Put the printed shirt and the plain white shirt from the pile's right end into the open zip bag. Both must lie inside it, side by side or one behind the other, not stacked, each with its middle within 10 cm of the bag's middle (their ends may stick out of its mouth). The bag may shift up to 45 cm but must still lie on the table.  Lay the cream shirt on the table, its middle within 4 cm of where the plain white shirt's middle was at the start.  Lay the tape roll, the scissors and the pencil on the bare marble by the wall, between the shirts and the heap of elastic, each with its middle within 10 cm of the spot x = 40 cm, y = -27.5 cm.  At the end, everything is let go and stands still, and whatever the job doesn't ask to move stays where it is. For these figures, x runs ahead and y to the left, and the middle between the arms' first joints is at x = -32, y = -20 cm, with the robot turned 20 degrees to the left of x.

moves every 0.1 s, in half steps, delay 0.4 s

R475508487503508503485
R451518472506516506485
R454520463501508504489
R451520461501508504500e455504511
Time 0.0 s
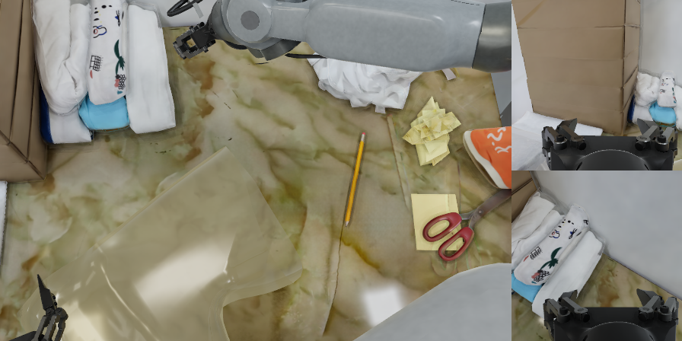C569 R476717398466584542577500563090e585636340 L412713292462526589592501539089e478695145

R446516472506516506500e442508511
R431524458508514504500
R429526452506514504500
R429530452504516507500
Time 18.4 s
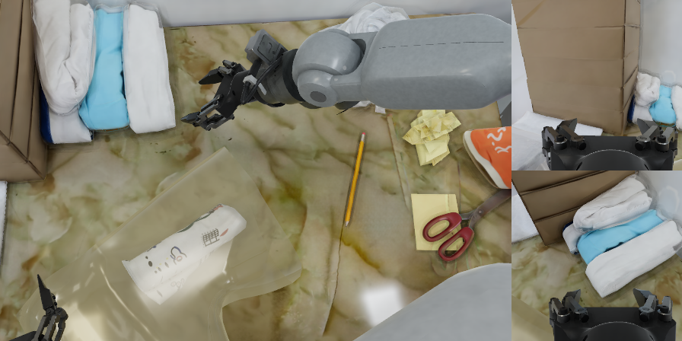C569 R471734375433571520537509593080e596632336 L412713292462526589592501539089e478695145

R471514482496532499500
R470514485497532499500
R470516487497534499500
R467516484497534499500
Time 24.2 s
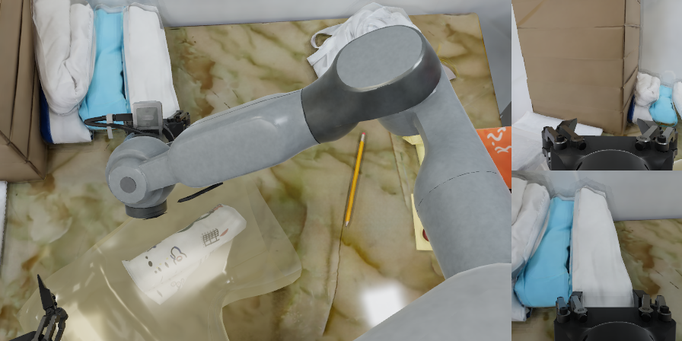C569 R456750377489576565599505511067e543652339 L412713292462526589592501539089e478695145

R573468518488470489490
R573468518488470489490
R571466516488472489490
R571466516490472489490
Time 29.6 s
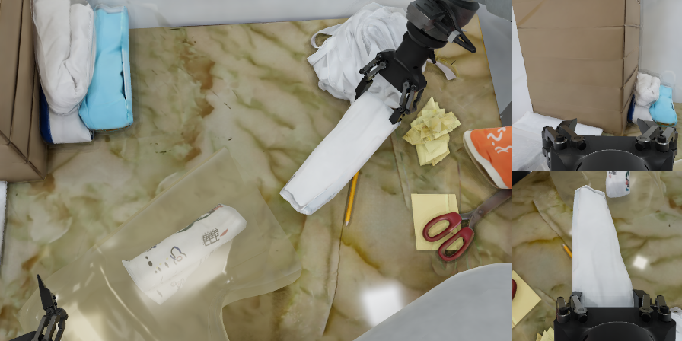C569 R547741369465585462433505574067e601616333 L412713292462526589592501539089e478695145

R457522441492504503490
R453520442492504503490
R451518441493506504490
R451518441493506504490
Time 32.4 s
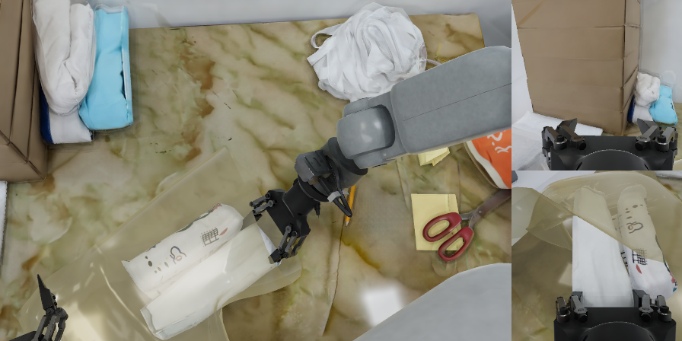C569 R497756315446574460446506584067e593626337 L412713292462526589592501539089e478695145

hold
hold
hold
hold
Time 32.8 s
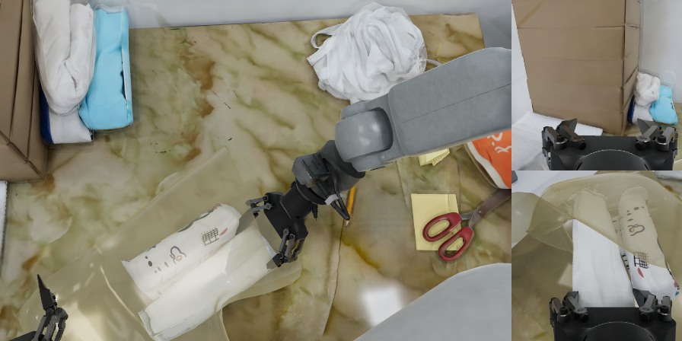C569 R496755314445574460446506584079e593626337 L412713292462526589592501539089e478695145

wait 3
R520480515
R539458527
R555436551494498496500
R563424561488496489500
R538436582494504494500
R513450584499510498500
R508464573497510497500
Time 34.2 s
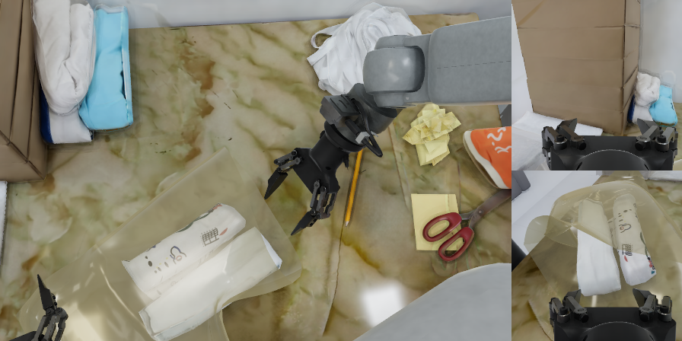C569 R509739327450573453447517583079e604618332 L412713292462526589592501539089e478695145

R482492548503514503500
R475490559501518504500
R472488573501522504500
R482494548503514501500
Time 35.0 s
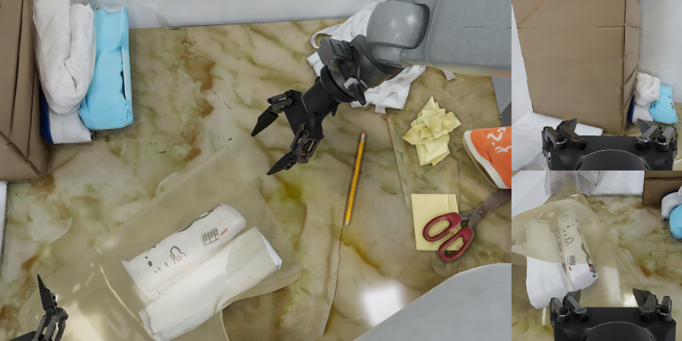C569 R501734351438572468467513593079e602618333 L412713292462526589592501539089e478695145

R440486541497526503500
R443488532497522503500
R440490522497522503500
R434490518496526501500
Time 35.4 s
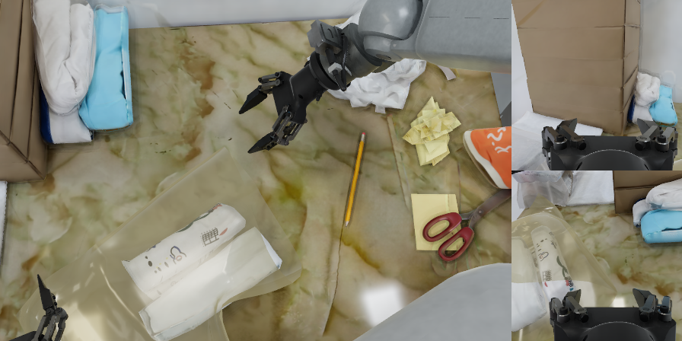C569 R493732361432570478482513597080e600619334 L412713292462526589592501539089e478695145

R440490510496520501500
R437488508495522504500
R434492516494528502500
R449494504494518502500
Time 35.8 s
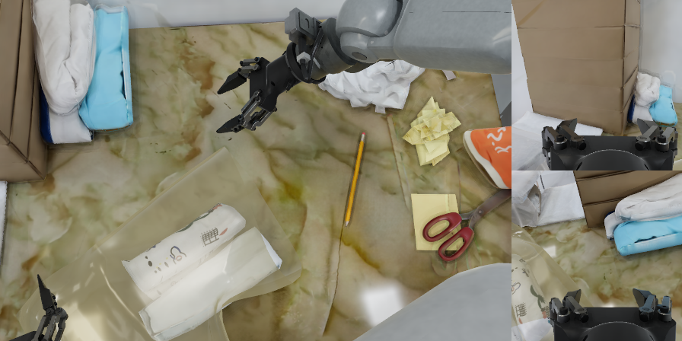C569 R482730368428569490500515599080e595619336 L412713292462526589592501539089e478695145

R444494504495520504500
R437496515494532502500
R451496498496518501500
R450496496496518501500
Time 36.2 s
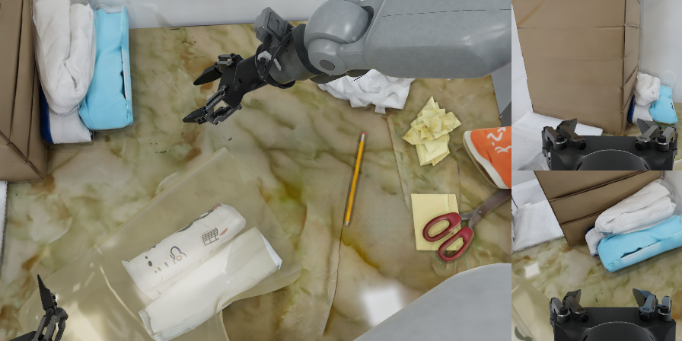C569 R470728372427568500518519597080e590620338 L412713292462526589592501539089e478695145

R445500512494530502500e466522511
R427496503493532504500e454528513
R427498503491534505500
R429500503493534504500
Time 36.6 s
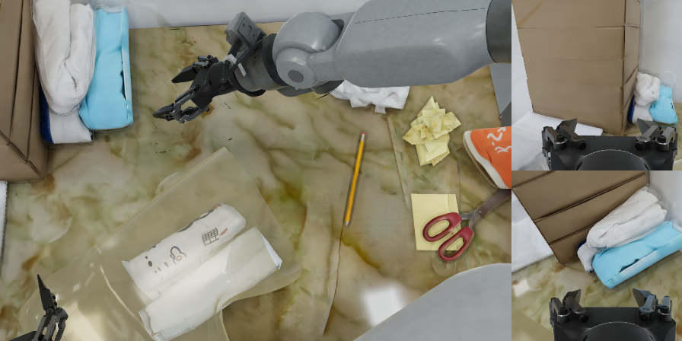C569 R460728374427567511534521592080e584622340 L412713292462526589592501539089e478695145

R429498503493532504500
R429500503492534503500
R429498507492534503500
R425498504493532504500
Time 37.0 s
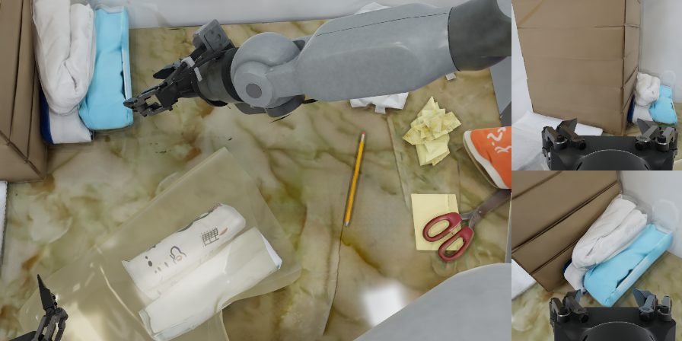C569 R448728377431567527556526579080e576627343 L412713292462526589592501539089e478695145

R427498508495534504500
R432500506494532502500
R439498501495526504500
R451498504497522503500
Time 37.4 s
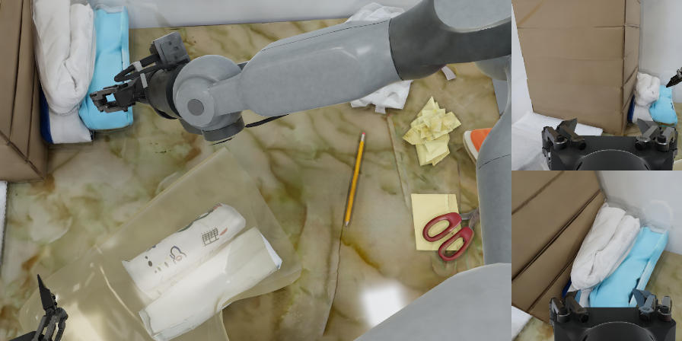C569 R436728379438568540573531560080e561631344 L412713292462526589592501539089e478695145

R471500501498512501500
R475498502498510501500
R482498508497512503500
R477498506497510503500
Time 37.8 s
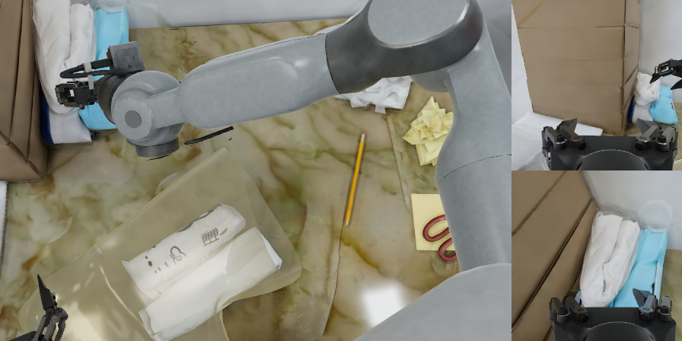C569 R425728381447568550584534542080e546635343 L412713292462526589592501539089e478695145

R481500506498510501500
R483498506500510500500
R482498504499510503500
R482498504499510503500
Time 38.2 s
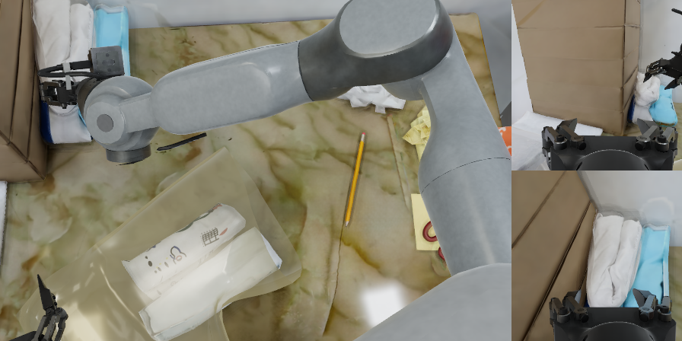C569 R420728381451569553587535535080e539637341 L412713292462526589592501539089e478695145

R487498506498508501500
R492498503
R497498503e502510499
Re504510501
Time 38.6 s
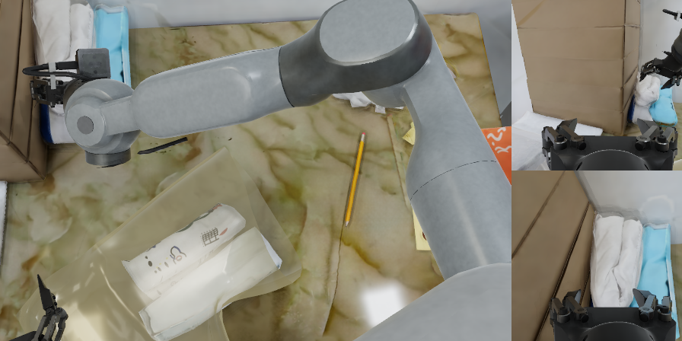C569 R417728381454569555589536529080e534639340 L412713292462526589592501539089e478695145

R501500504
R504500507
R504498507
R502498506
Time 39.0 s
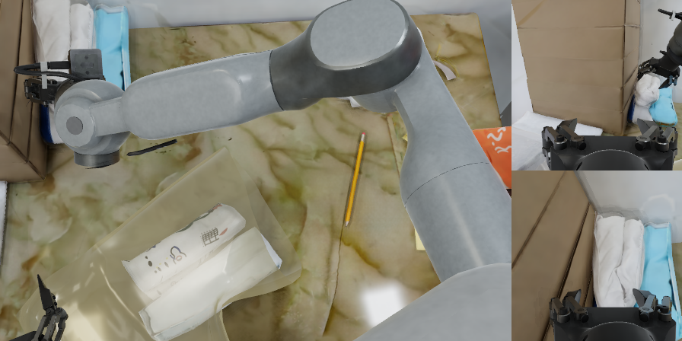C569 R415728381455570556589536527080e532640339 L412713292462526589592501539089e478695145

R499498503
hold
hold
hold
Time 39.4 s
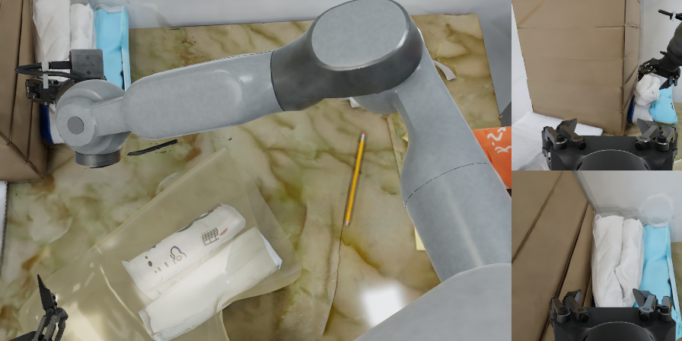C569 R416728382455570556589536526080e533640339 L412713292462526589592501539089e478695145

hold
R495524516500498500500
R491546535
R497542530
R496542527502498499500
R488542527
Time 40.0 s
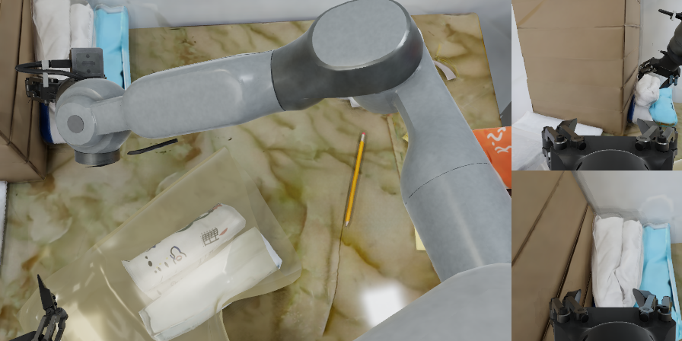C569 R415728382455570556589537526080e532641339 L412713292462526589592501539089e478695145

R497540524
R497530516
R494522513
R497516509499500498460
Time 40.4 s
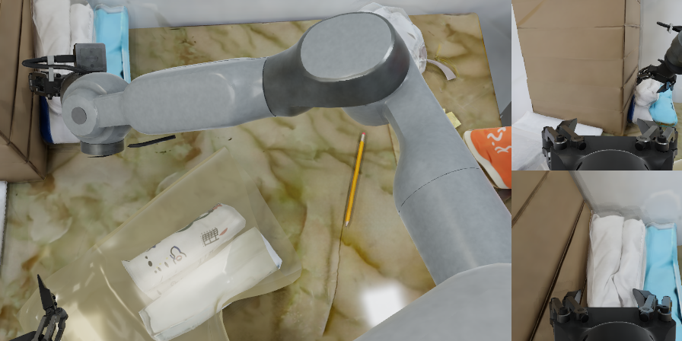C569 R413736389453569556589537528080e530645337 L412713292462526589592501539089e478695145

R498508501499498498460e501512497
R497500497500498500460e504510499
R501502497498500501460
R504502499498500501460
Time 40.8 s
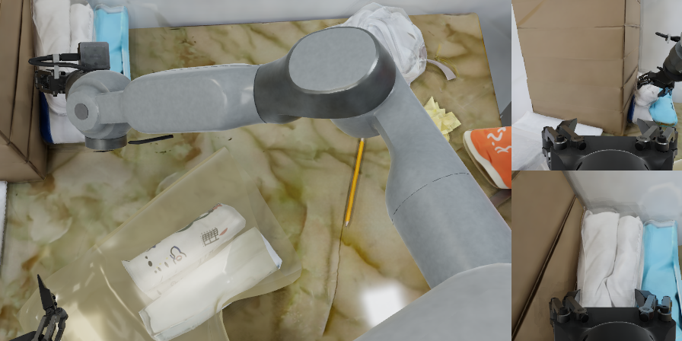C569 R413741393454569556589537528075e528649336 L412713292462526589592501539089e478695145

R504502499500500500460
R513476494
R523450488
R513454496
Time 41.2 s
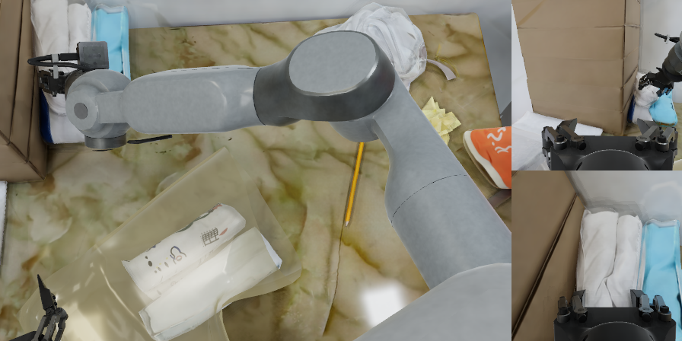C569 R412741393453569555589537529063e528650335 L412713292462526589592501539089e478695145

R500470506
R497490505
R496492501
R497492503
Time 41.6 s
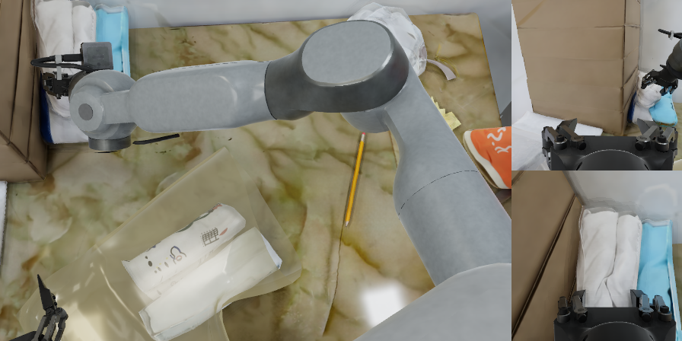C569 R416738391454570555589536528063e531648337 L412713292462526589592501539089e478695145

R497494503
R499496503
hold
hold
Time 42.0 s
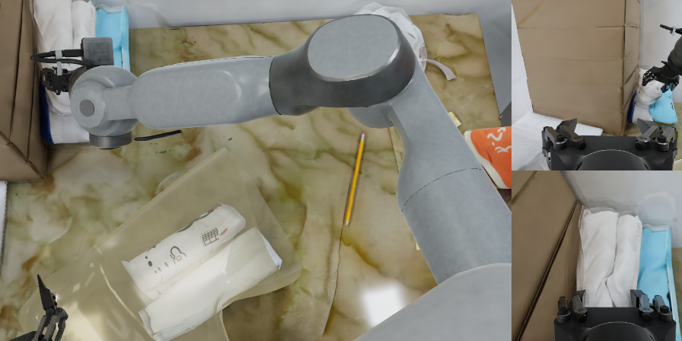C569 R416736391454570555589536528063e532646338 L412713292462526589592501539089e478695145

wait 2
R528500501
R556502504
R579506509
R584508512
R578508508
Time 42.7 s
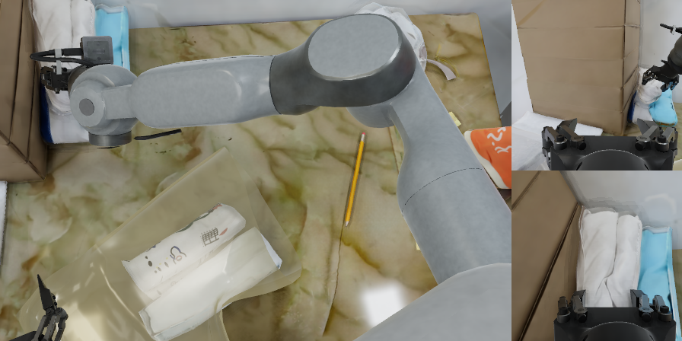C569 R416735391453569555588537529063e534646338 L412713292462526589592501539089e478695145

R578508508
R578508508
R578508508
R570528506
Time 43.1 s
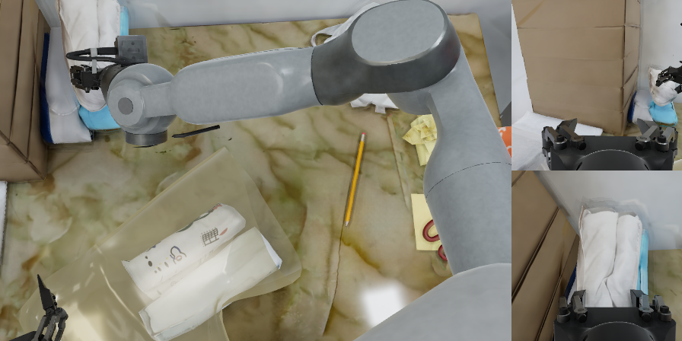C569 R429736392453569555588537529063e546644341 L412713292462526589592501539089e478695145

R559546506
R553556501
R535538497
R516534497
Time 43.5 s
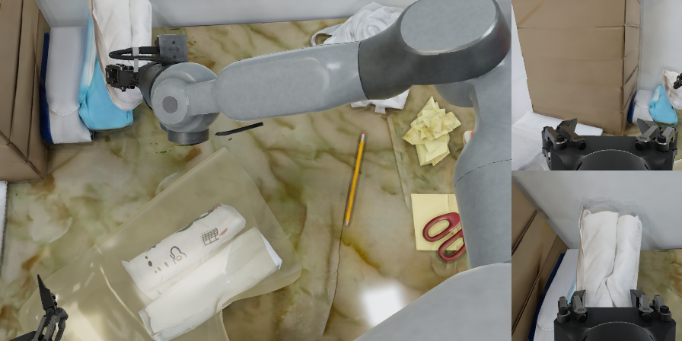C569 R443737393453569556588537529063e558643343 L412713292462526589592501539089e478695145

R501536497
R503542497
R503536495
R501528497
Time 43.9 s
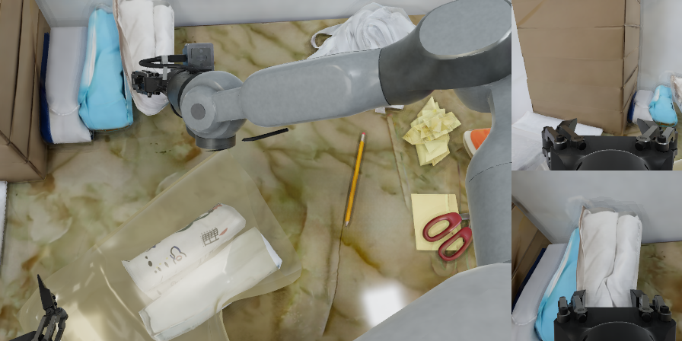C569 R451744394453569556588537529063e563645342 L412713292462526589592501539089e478695145

R501526497
R501524497
R503522495
R501522496
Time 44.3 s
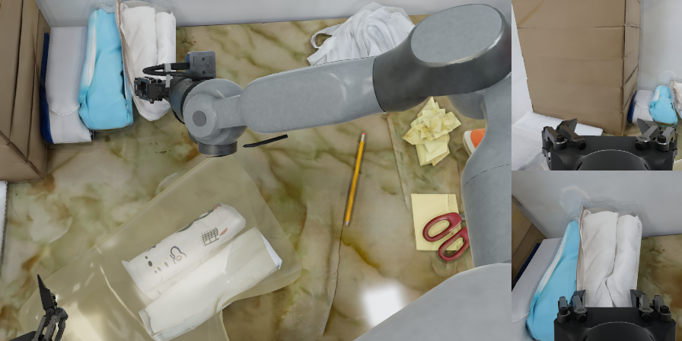C569 R451750394453569556588537529063e562648342 L412713292462526589592501539089e478695145

R501520497
R501514497497498499518
R501508497497498499518
R504506499499500498516
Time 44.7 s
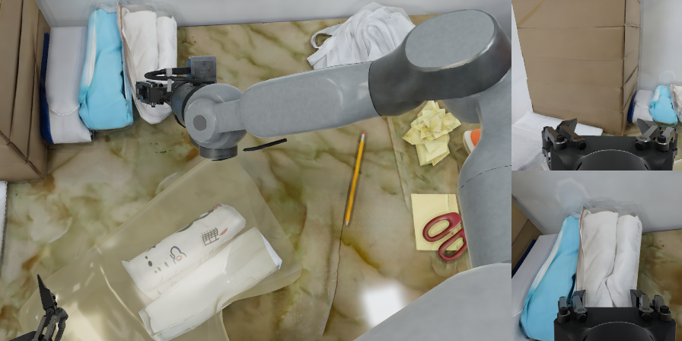C569 R451753394453569556588537529063e561650341 L412713292462526589592501539089e478695145

R506506498499500498505
R506508498
R503506497
R503506497
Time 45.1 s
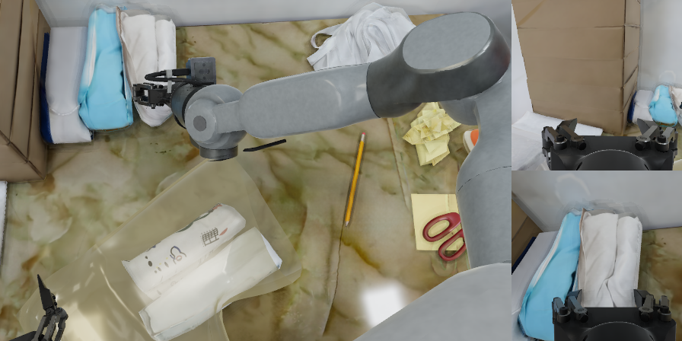C569 R450754394453569555588537529077e560651341 L412713292462526589592501539089e478695145

R501504497
R501504497
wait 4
R508476480
R516452461
R531430447497492499500
R549426446496486495500
R568446465494478489500
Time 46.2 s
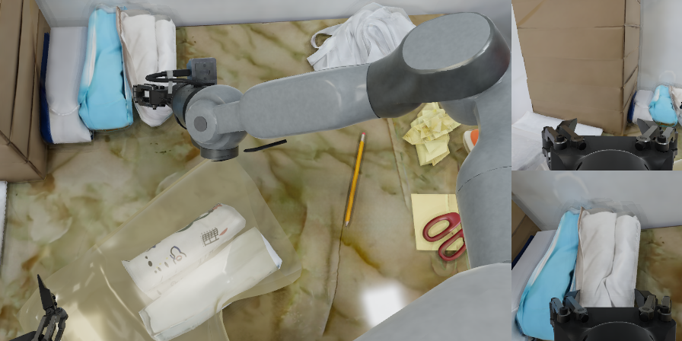C569 R452755393454570555589536529079e561650341 L412713292462526589592501539089e478695145

R573468478493472485500
R551480502497486491500
R548482499496484493500
R558484483492474488500
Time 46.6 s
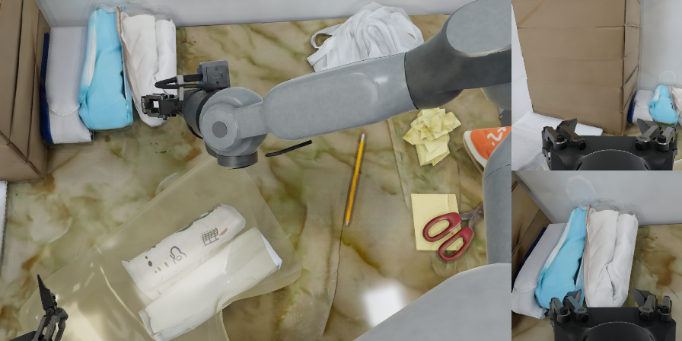C569 R459744382452573548587534535079e571642342 L412713292462526589592501539089e478695145

R551486500497484491500
R547482501497484492500
R556486484492474488500
R546484497495484491500
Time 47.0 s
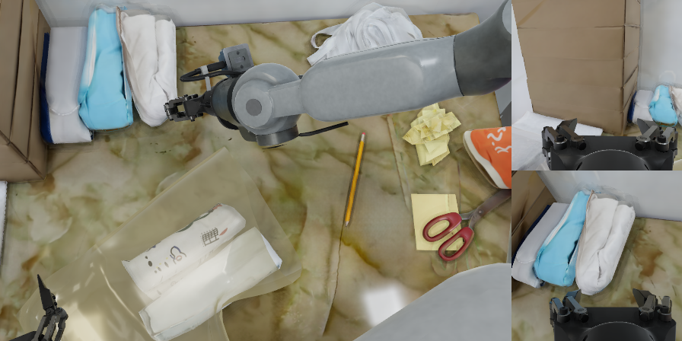C569 R470742378452580536583529548079e583635341 L412713292462526589592501539089e478695145

R545482502497484491500
R557486487494474487500
R544486500496484493500
R547486501497486491500
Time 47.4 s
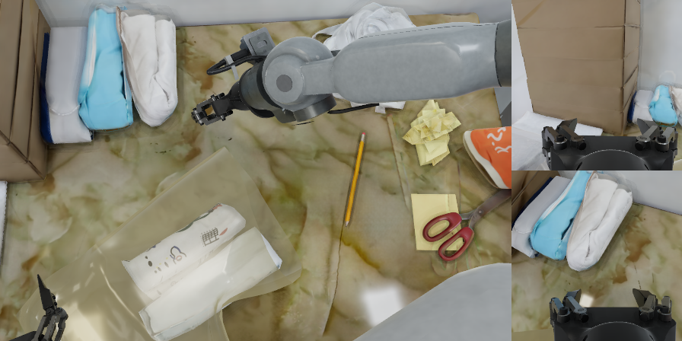C569 R480740375454585525577525558079e591630338 L412713292462526589592501539089e478695145

R559488487493476485500
R543488496497484491500
R544490500499484492500e506462494
R559494480496474487500e499444496
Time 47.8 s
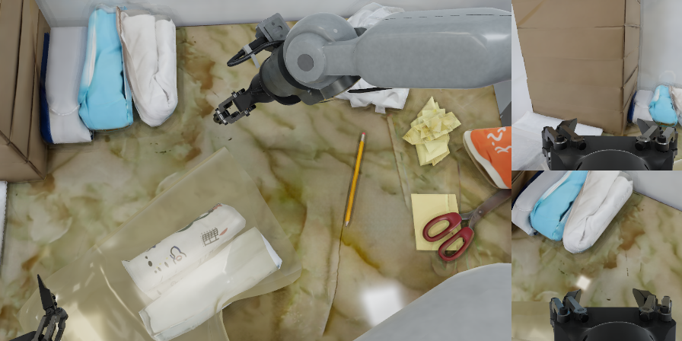C569 R490739373458590514570522568079e596626336 L412713292462526589592501539089e478695145

R546490493498482488500
R540488495501482489500
R555494482497474486500
R547494489498480488500e468430500
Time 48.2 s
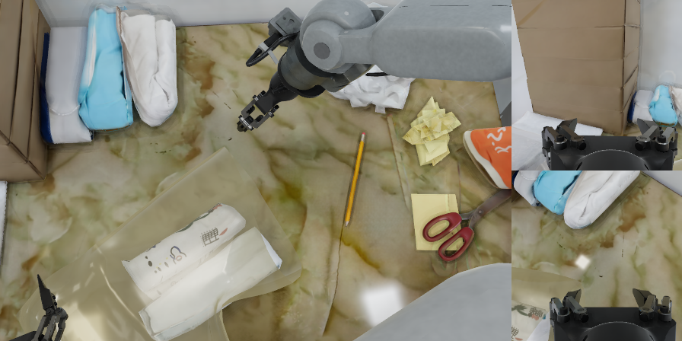C569 R500738369465593504560520577079e599621335 L412713292462526589592501539089e478695145

R545492489500480487510e474442498
R555496482501474485510
R545498483500480487507
R544500479500480487500e473456496
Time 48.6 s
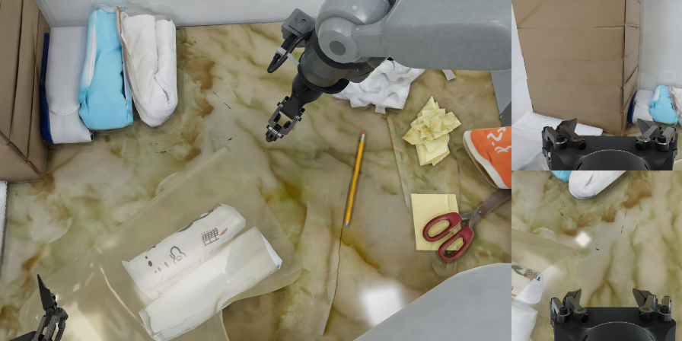C569 R511738365473596497550517585079e597611334 L412713292462526589592501539089e478695145

R554502473501474485500e465446495
R546500478502478487500
R545502477502478487500
R554506471501474485500e464456493
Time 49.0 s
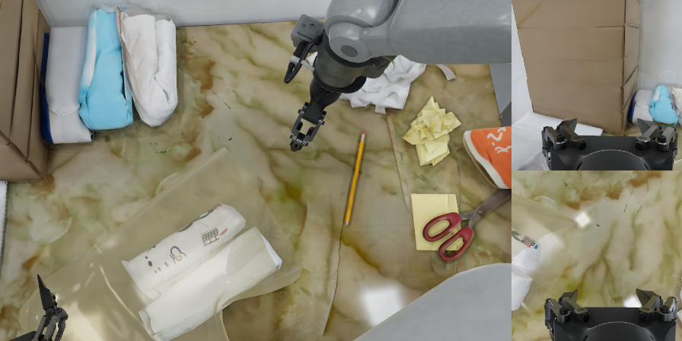C569 R520738362482598493539514591088e594603333 L412713292462526589592501539089e478695145

R544506473501480489500e452452495
R547506476504478486500
R555510469505474484500
R544510468503480489500e454466494
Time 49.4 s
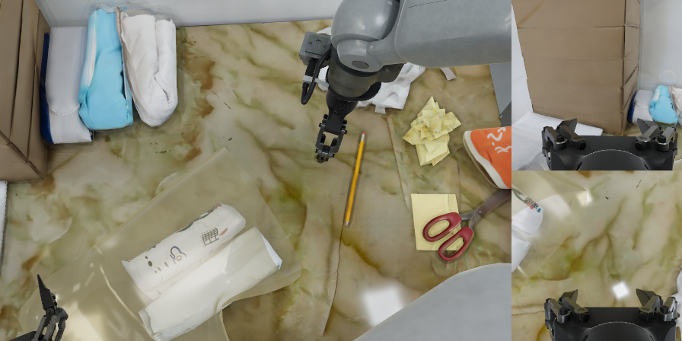C569 R531739358493599492525510596088e589596332 L412713292462526589592501539089e478695145

R544510468503480489500e446464495
R559510470507474483500
R547510470504478488500
R543512465503478489500e464486499
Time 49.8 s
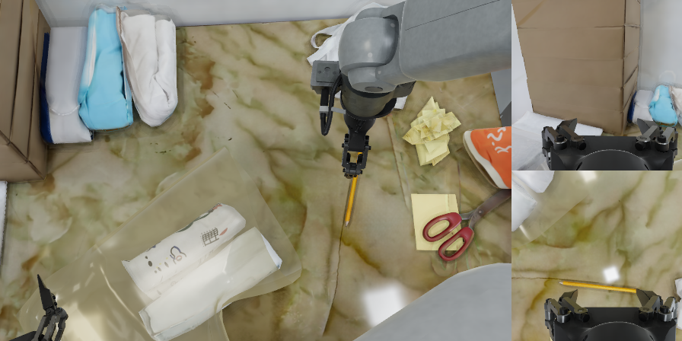C569 R540741352504600494510506599088e582589332 L412713292462526589592501539089e478695145

R552514466506474485500e454488501
R547512465504478486500
R549514463502480487500
R555516463506476485500
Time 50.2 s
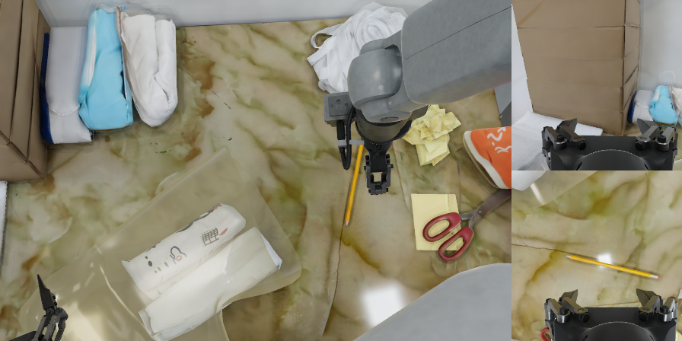C569 R550743347513599498496502600088e574585331 L412713292462526589592501539089e478695145

R548514461502480487500
R547514459500480487500e456512508
R554516465506474485500e445518512
R550514460502478487500
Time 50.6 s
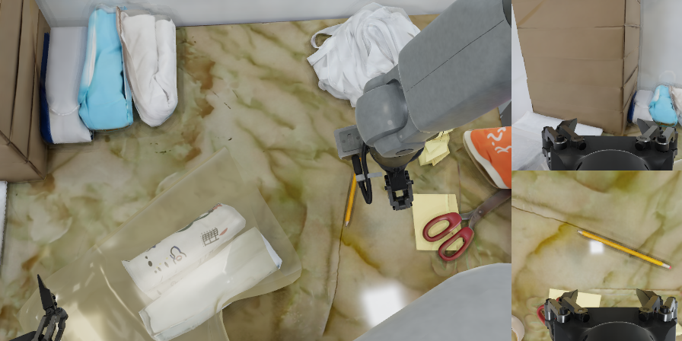C569 R560746342522597506480498598088e568584332 L412713292462526589592501539089e478695145

R549514456499480485500
R548514467504478486500
R548516461502480487500e448540515
R530510469499490492500e449524506
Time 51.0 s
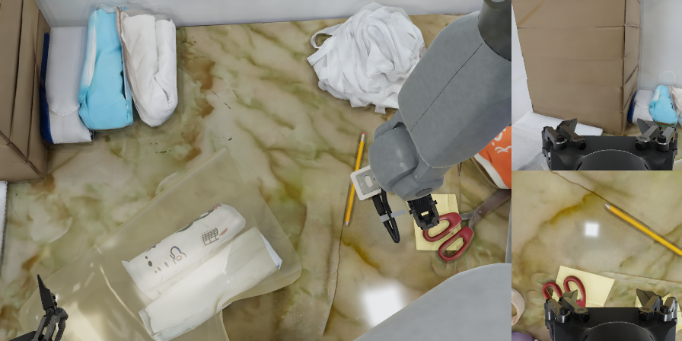C569 R569749336529595513466497594088e560587334 L412713292462526589592501539089e478695145

R524506477500490494500
R521506482501488496500
R526506477500490494500e462528506
R519506481500492494500e456524502
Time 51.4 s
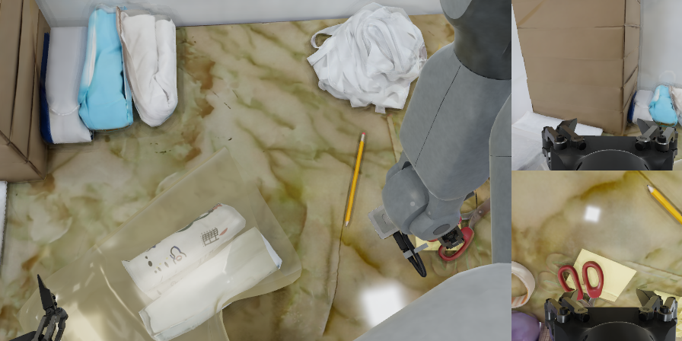C569 R578751331535591520454498589088e554593337 L412713292462526589592501539089e478695145

R516504484498492494500
R515504487499494496500
R513504489501494496500
R512504485501494496500e468524500
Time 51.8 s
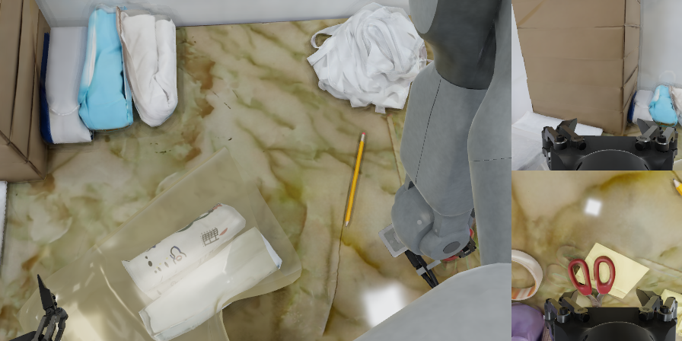C569 R582752328537590524448498586088e548598338 L412713292462526589592501539089e478695145

R509504484e464522499
R507502489
R503500495
R499500496
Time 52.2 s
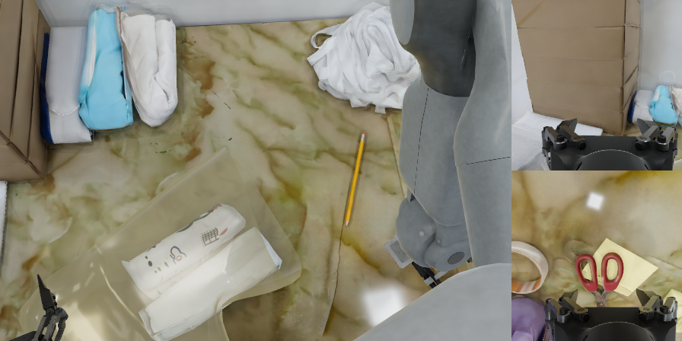C569 R585753327539588526445499583088e544602339 L412713292462526589592501539089e478695145

R499500496
R499500496
R499500496
hold
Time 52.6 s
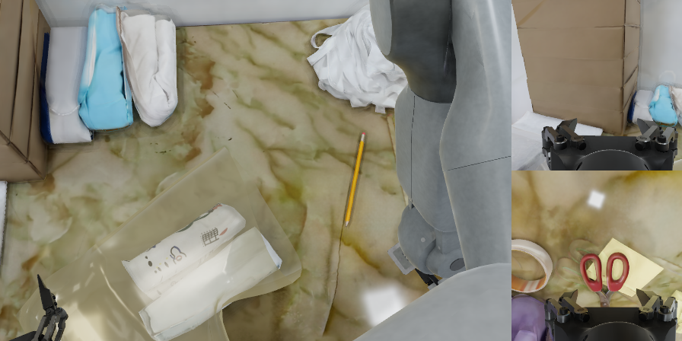C569 R586753326539588527444500583088e540604339 L412713292462526589592501539089e478695145

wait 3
R503520501500496500500
R506540504
R508542504500496500500
R505532503
R503522501
R501518504
R501510504500500500460
